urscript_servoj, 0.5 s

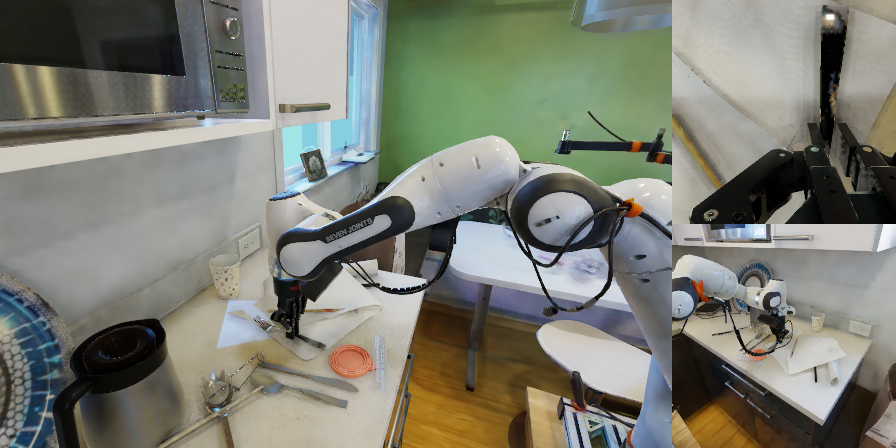R joints -6 34 7 -85 -5 119 1, 708 -3 22, -1 0 -100, -1 100 0, 17. Camera 335 548 554, 40 -85 -36, -90 -43 1
servoj([-0.1036, 0.5986, 0.1293, -1.4834, -0.0871, 2.0821, 0.0234])
rq_move(206)

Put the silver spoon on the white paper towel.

servoj([-0.0833, 0.5070, 0.1419, -1.5313, -0.0806, 2.0375, 0.0319])
rq_move(182)
